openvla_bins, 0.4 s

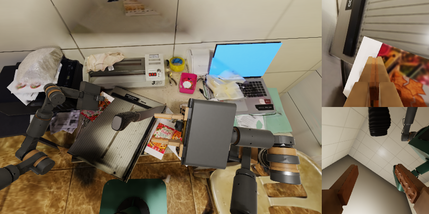R -4 44 314, -99 -12 -9, -13 99 10, 43. L -322 -41 867, 52 12 85, -13 99 -7, 0. Camera 793, 0 -49 -87

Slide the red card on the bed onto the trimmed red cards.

128 128 128 128 128 128 153 114 124 134 128 128 128 0
